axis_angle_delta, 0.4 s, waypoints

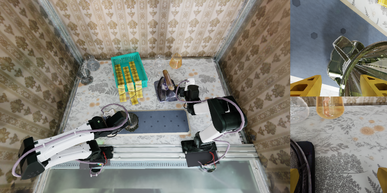R 384 -290 70, 91 -7 -41, -8 -100 1, 93. L 142 138 80, 40 -20 -90, 41 -83 37, 42. Camera -124 1 852, 50 -1 -87, -7 -100 -3

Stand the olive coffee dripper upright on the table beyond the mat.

right position: 0.0 0.0 0.0
left position: -0.2 -0.3 -0.4; rotation: -0.50 0.34 -0.80 1.9; gripper: 4.4
